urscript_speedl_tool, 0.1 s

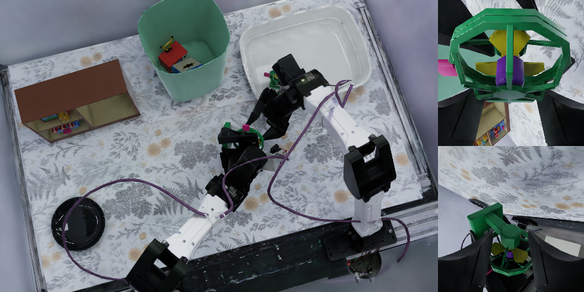R 95 1251 338, -54 82 -20, 75 36 -55, 51. L 28 1252 310, 10 64 76, 17 75 -64, 66. Camera 1387, 0 97 23, 100 0 0

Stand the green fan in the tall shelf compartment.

speedl(in_tool([-0.003, 0.005, -0.067, -0.04, -0.02, 0.01]), a=5) # right
rq_move(110) # right
speedl(in_tool([0.000, 0.000, 0.000, 0.00, 0.00, 0.00]), a=5) # left
rq_move(188) # left
